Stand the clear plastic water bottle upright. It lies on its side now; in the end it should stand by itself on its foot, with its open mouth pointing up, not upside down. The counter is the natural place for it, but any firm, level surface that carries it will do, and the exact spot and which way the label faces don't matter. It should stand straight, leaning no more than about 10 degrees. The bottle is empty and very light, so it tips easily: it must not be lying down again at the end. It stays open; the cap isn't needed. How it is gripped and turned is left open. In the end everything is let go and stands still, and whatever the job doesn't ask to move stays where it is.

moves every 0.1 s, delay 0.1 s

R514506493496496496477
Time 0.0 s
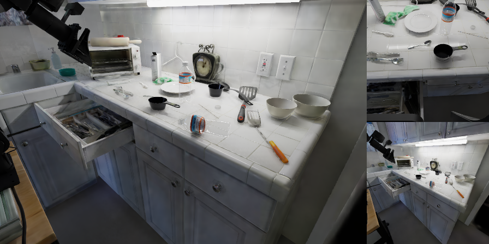C528 R411540436553567553571500429073

R527513486492491491477
R548526474485484485489
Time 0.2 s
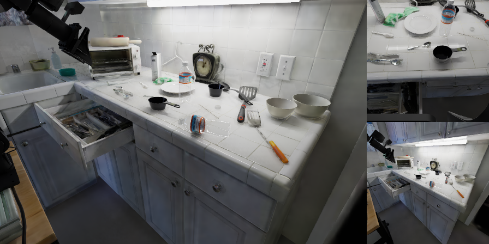C528 R416539434556563553572496430041

R559541466478478483509
R565549464474473481500
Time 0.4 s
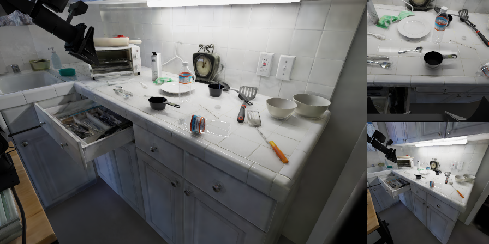C528 R426542428560561552574483435052

R567553467472469480500
R567558470470467480500
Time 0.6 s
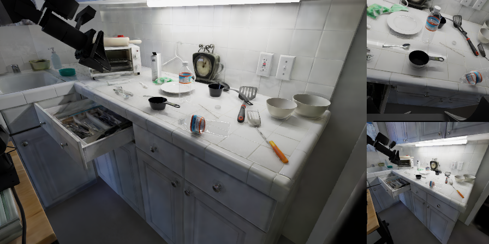C528 R438546422562559551577465446051

R567559472470467480500
R567559475471467480500
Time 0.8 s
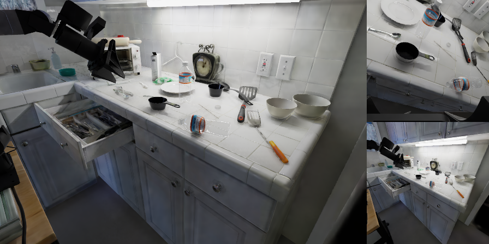C528 R451553416563559551577449462051

R567559477471467480500
R560558483474470483500
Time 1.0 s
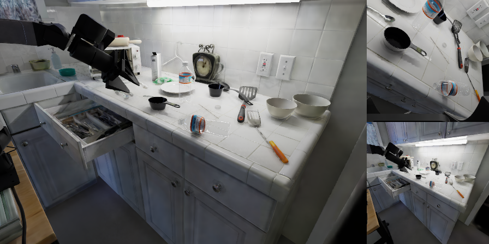C528 R464559411564557551574435481051

R552556489476472485500
R538546500482477488500
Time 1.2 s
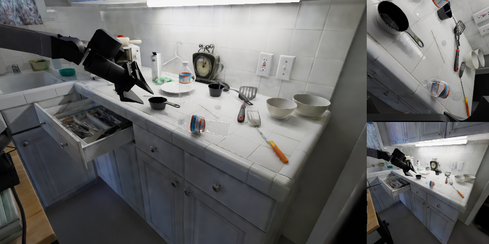C528 R474568407562559552569428499051

R529535506486481490500
R516520507492487494500
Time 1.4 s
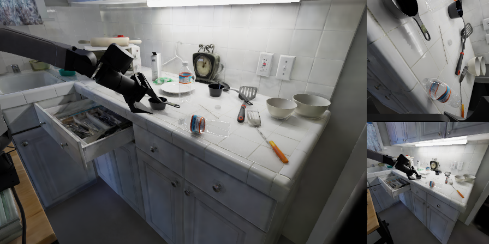C528 R479573408560559553564424512051

R508512504495492497500
R504507502498496499500
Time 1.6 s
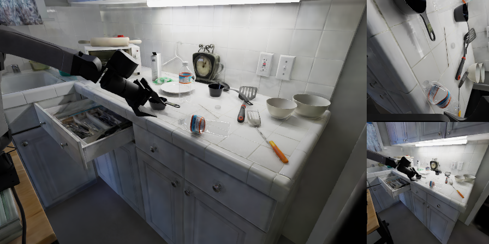C528 R480575409559560554562423517051

R503507501
R502508500
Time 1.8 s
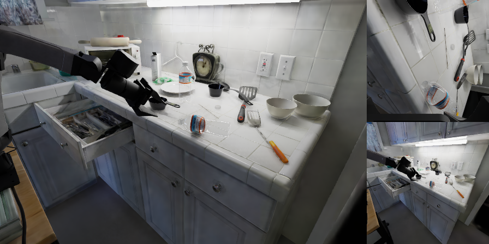C528 R480574409560559554561423518051

R502509500
R502509500
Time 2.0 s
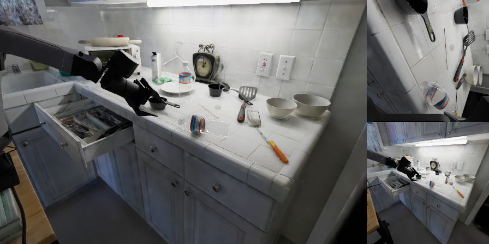C528 R480574409559559555560422519051

R501508499
R501504499
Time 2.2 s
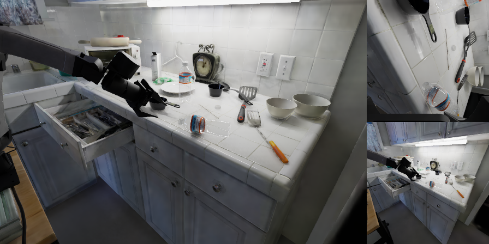C528 R481576409558560555561423519051

hold
hold
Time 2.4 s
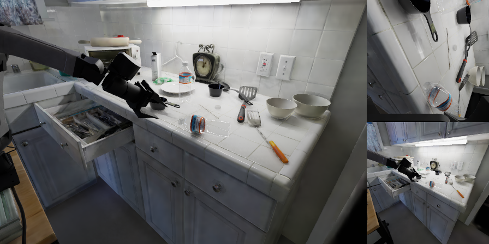C528 R481576409558560555561423519051

hold
R504505503499496498500
R508508506497493495500
R510512509496490494500
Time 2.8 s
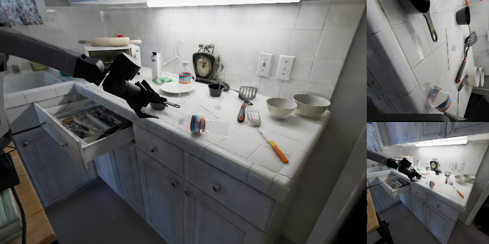C528 R482577410558559556559422521051

R510514510495488493500
R512515512494485491500
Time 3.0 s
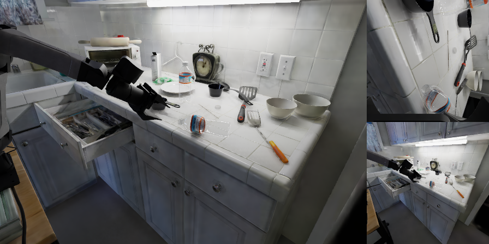C528 R484580411557558558555421525051

R515515515493483488500
R516515515493482488500
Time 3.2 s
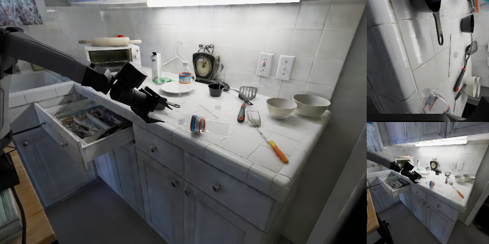C528 R487582413555557561549419532051

R514515515493482489500
R513512513495487492500
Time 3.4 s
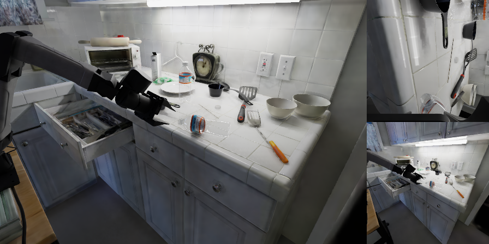C528 R490586415552557564542418539051

R512509513497492494500
R508504509499496496500
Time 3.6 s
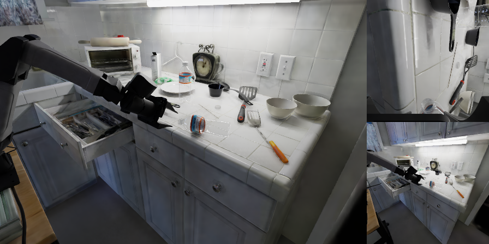C528 R492588416551556565537417542051

R506504509499498498500
R505505510
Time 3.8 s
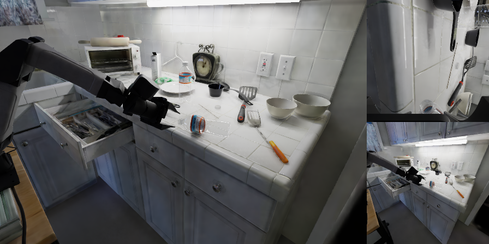C528 R493588417552555565535417543051

R504504509
R503506508
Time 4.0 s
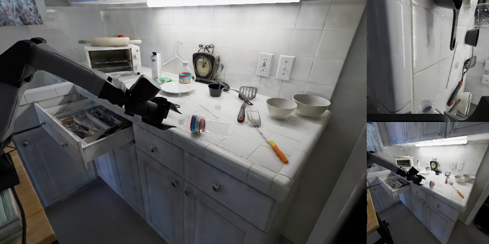C528 R495589417552555565535417543051

R503506509
R502505509
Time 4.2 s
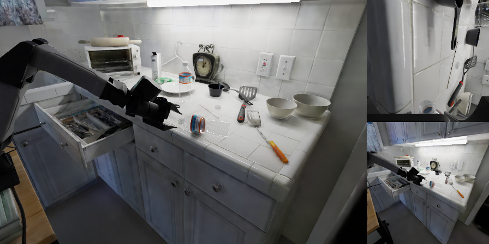C528 R496589417552555565535416543051

R502505510
R502505511
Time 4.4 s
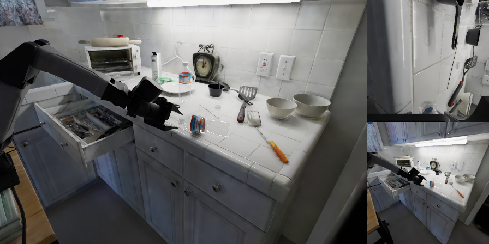C528 R496590417552555566535416543051

R502505511
R502505510
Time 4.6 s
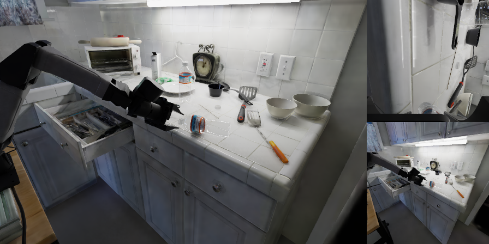C528 R497590418552555566534416543051

R501504509
R501503509
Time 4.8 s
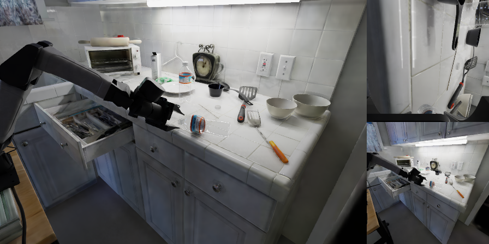C528 R498591419552555566534416543051

R500503508
R499503507
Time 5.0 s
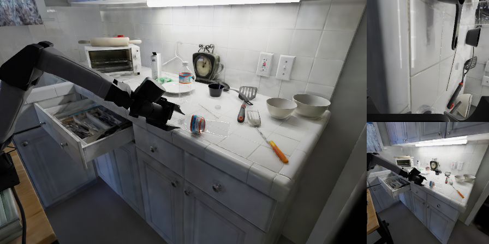C528 R498590419552554566534416543051

R498504506
R498504506
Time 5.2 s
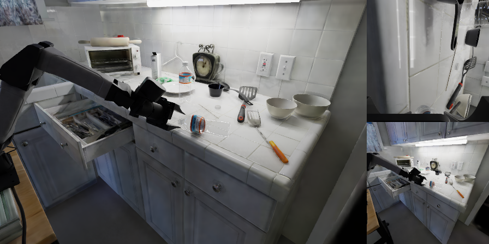C528 R498590419552554566534416543051

R498504505
R499504503
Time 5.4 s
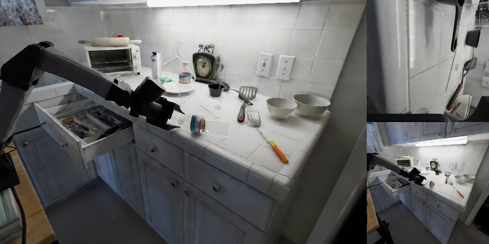C528 R498591421551555566533416544051

R500503499
R500502498
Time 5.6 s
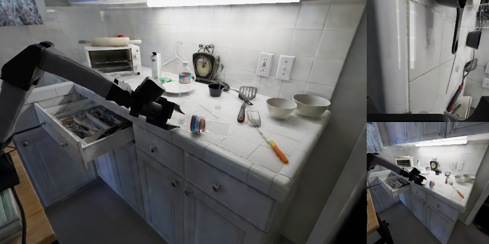C528 R498591421551555566534417544051

hold
hold
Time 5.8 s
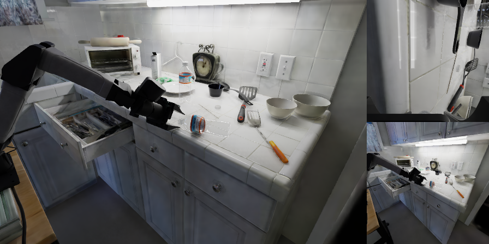C528 R498591421551555565534417544051

hold
R500500499501500500495
